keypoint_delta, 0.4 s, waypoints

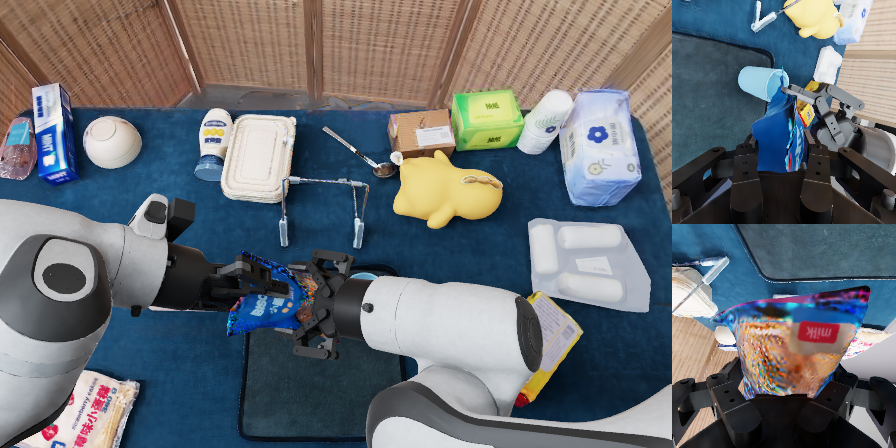R -58 632 142, -77 59 24, -18 16 -97, 79. L -84 597 139, 77 64 -2, 64 -75 16, 39. Camera 841, 1 93 38, 100 -1 0

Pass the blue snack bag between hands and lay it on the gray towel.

R506496498502498507499500495 L501500500497504500502498502
